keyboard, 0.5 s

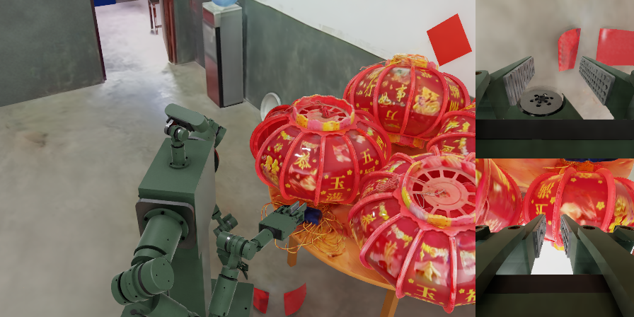R 226 1045 1222, 56 18 81, -83 15 54, 20. L 14 1824 1558, 32 95 2, 95 -31 -9, 60. Base. Head 62 60. Camera 1298, 0 56 83, 100 0 0

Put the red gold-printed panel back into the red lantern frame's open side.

R> x1 L> d5 f7 s1 j1 x1
